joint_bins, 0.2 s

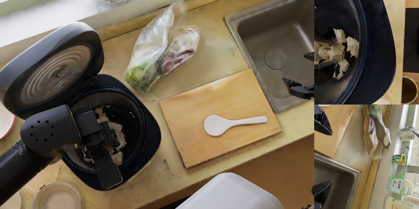R joints 3 -8 -46 -130 31 47 93, 384 -445 188, 77 30 -57, 39 -92 3, 92. L joints -84 46 -97 -109 -17 -22 -79, 377 123 107, -1 1 -100, -3 100 1, 35. Camera 161 51 1060, 28 -12 -95, -38 -93 0

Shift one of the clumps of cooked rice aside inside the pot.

128 128 128 128 128 128 128 255 128 128 128 128 128 128 128 0
